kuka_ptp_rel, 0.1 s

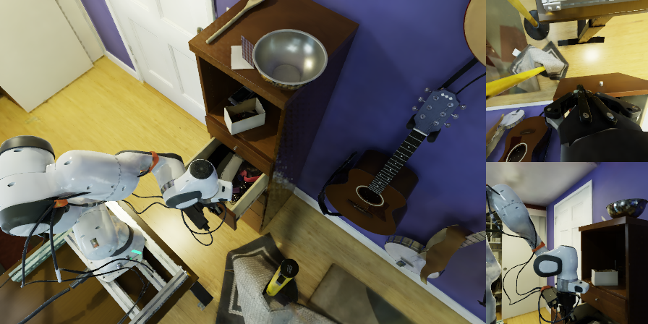R joints -16 -14 -14 -161 -9 147 -18, 319 -177 117, -1 -1 -100, 6 100 -1, 0. Camera 116 -532 1284, 33 31 -89, 68 -73 0

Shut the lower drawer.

PTP_REL {A1 0.54, A2 2.33, A3 0.09, A4 0.68, A5 1.23, A6 1.57, A7 -0.49}
